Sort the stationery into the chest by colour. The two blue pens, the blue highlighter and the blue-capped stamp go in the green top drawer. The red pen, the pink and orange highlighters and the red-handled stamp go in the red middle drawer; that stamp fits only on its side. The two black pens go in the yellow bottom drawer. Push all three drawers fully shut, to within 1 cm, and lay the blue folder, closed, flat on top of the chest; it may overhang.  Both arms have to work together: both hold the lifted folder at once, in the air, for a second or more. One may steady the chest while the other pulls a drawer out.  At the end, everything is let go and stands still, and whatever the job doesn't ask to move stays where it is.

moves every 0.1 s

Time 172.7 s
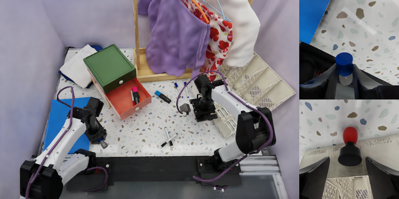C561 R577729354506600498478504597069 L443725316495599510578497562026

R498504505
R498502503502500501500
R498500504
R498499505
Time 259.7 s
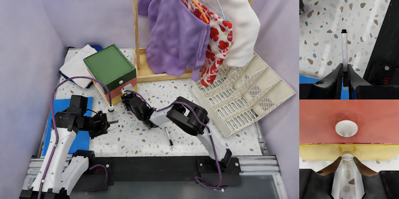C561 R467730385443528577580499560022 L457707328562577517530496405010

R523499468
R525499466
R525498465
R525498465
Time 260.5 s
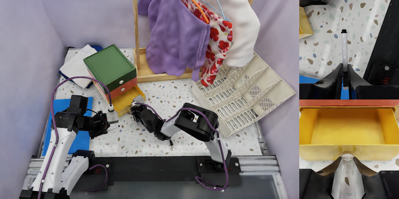C561 R479730370442529577580499561022 L457707328562577517530496405010

R519497473
R514497479
R512497481
R512497483
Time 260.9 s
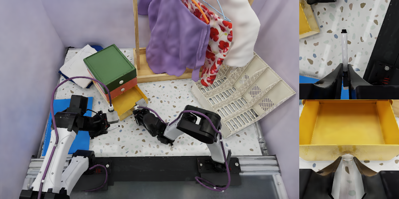C561 R482730365443529577580499560022 L457707328562577517530496405010

R512497482
R512497482
R512497482
R512497482
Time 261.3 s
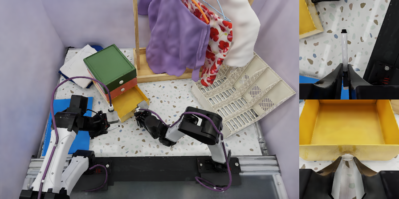C561 R484730363443529577580499560022 L457707328562577517530496405010

R511497483
R509497486
R508497489
R507497490
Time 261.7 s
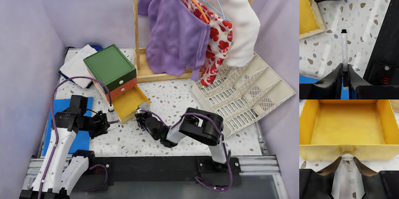C561 R485730361443529577580499560022 L457707328562577517530496405010

R507497490
R506497492
R503497496
R501497500
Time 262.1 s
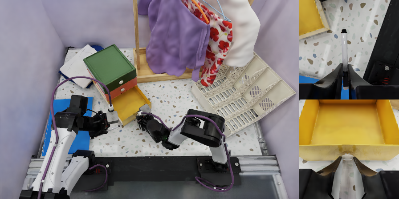C561 R486730359443529577580498560022 L457707328562577517530496405010

R500497501
R500497501
R500497501
R500497501
R500497502
R500497502
R500497501
R500497501
R500497501
R500497501501500500518
R500497502501500500518
R500497501501500500517
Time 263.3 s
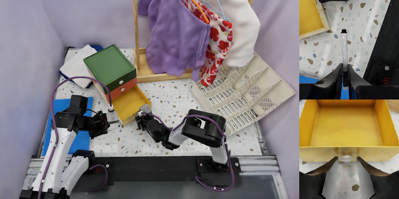C561 R487728359444528578581497559037 L457707328562577517530496405010

hold
R499506499
R499507499
R499507499
R499507499
R499506499
R505504491
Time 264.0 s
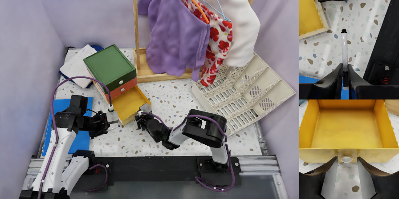C561 R487727359444527578581497559038 L457707328562577517530496405010

R511501484
R520502481493502497500 L506504512502495504491
R523498480489504497500 L512507525504490509491
R527495484485508497500 L518509536506488510491
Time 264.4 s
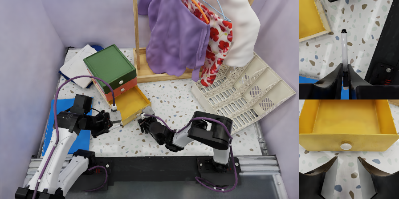C561 R491728354444532576580499560038 L460707330559579518530499405010

R534505485481510493500 L517511545507484509491
R540518480478511489500 L514509551508485502491
R545525477477511486500 L514505553511490496491
R548524473478510486495 L517500551512497490491
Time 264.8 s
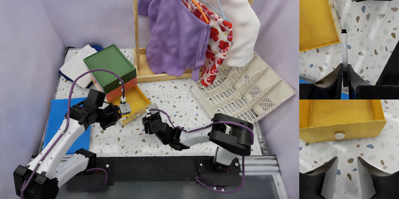C561 R498727350450547573584507553038 L464710342554580525538504407010

R549521469479510486495 L519495549513503486491
R549518466479509486494 L521496546510504488491
R549517465479509486500 L522498543508505491491
R549514467479509485500 L522500539504502499491
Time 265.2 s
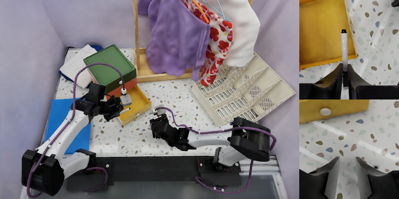C561 R509729343460563567589509545032 L467713353559576528539504408010

R548509468478509484500 L520499539502499504491
R544501470477508484500 L518498539500495510491
R541493472477508484500 L514502538498490515491
R542489474477508483495 L508507534496487517491
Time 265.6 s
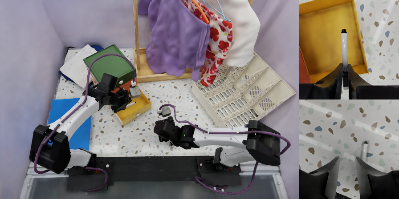C561 R518729335470578555592507539032 L474715364552581526539504408010

R546489475476508481495 L504510529495486517491
R540494481481507484500 L498511519496488514491
R532498485487505488500 L496511513498491510491
R524501488492503491500 L496511508499494506491
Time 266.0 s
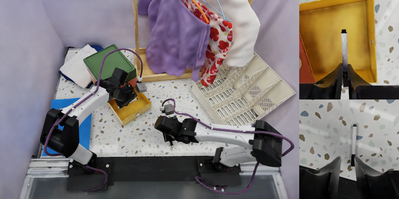C561 R526728331482588543594503533028 L474719369540588525546504412010

R517499493495502494500 L498511507500496504491
R512497496498502496500 L500515507501497502491
R510496498499502497500 L501518508502498501491
R508496499499502497500 L501523508503498501491
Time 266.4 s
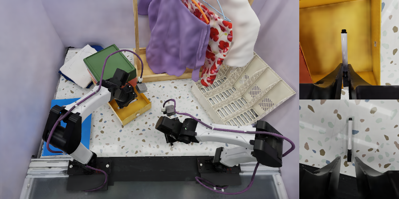C561 R528728329485590541595501533028 L474723370538589525548504412010

R506496500 L500527506502498501491
R504498501 L499527506502498501491
R503500501 L500523507503498501491
L500518508503498501491
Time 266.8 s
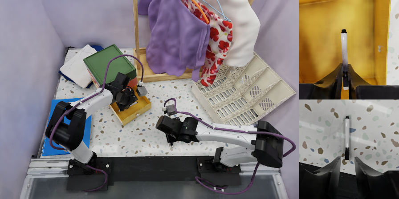C561 R530727329487591540595500532028 L474730370538590524548503412010

L499515507503498500491
L499513504503498500491
L497513502503498501491
L498510501
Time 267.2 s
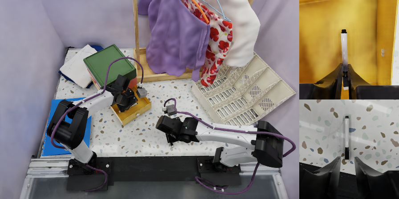C561 R530727329487591540595499532028 L474734370538589525548504412010

L497509502
L497509501
L496511499
L496509499
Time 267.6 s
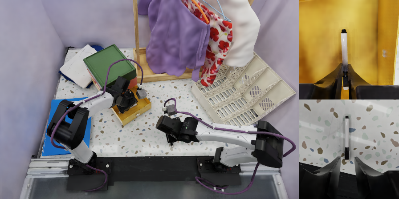C561 R530727329487591540595499532028 L473736370538589525548505412010

L497506500
L498504502501499501517
L498503502501499501517
L497503502501499501515
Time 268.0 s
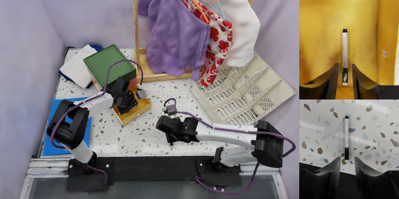C561 R530727329487591541595499532028 L473736369538589526548505412025

L497503502
L498503501
L498503500
L498503500
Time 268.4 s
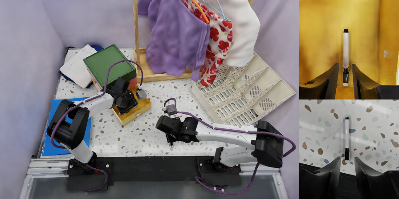C561 R530727329487590541595500531028 L473736370537589526548506413026

L498502500
hold
hold
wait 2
R493509504501499502500
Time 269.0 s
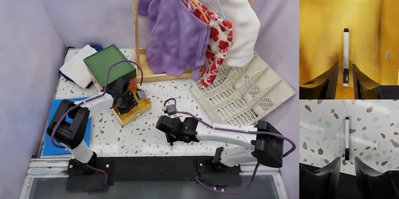C561 R529727329487590541595500531028 L473737370537589527548506413026

R487518508502499504500
R488526509502499504500
R494531506
R496528504
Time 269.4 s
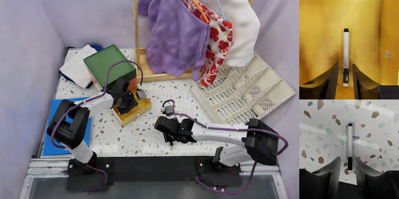C561 R527733332485589542595501531028 L473737370537589527548506413026

R496525503
R498521502500498500500
R501518500
R502514499499498499500
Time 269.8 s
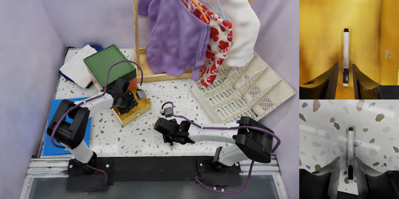C561 R527740333485589543595501531028 L473737370537589527548506413026

R504513497
R505510496498499498500
R506509495498499497500
R506506495498499497500
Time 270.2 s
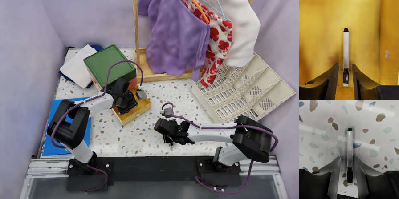C561 R527741333485589543595501531028 L473737370537589527548506413026

R505505496498499497500
R505504496498499498500
R505504496498499498500
R505504496498499498472
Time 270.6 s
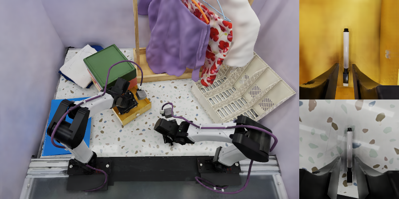C561 R527742333486589543595501531022 L473737370537589527548506413026

R505504496498499498472
R505504496498499498482
R504504496498499498492
R504504496498499498492
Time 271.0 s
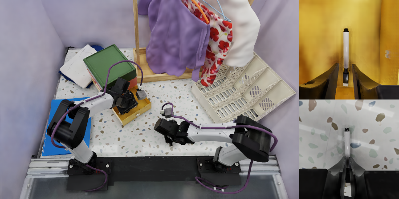C561 R527742333486589543595501531008 L473737370537589527548506413026

R504504496498499498492
R505494495
R505485494
R505463491
R502441491
R494445495501500503492
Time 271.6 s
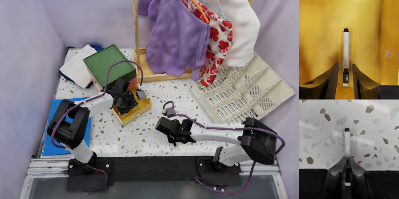C561 R531734331489591540595497532008 L473737370537589527548506413026

R492460498502500504492
R497483496
R498492497
R492490499501500503492
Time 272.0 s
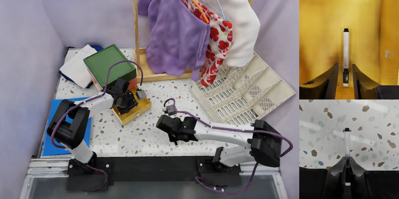C561 R532730330491591540595496532008 L473737370537589527548506413026

R489490501502500505492
R489490502502501505492
R490490503502501505492
R492492503502501504492
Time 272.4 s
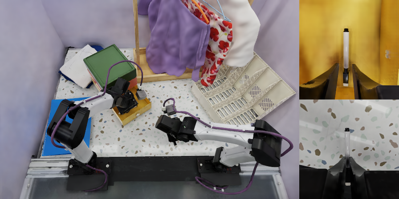C561 R530728330489591540595498532008 L473737370537589527548506413026

R495495502502500503492
R498497501
R499498502
R499500502
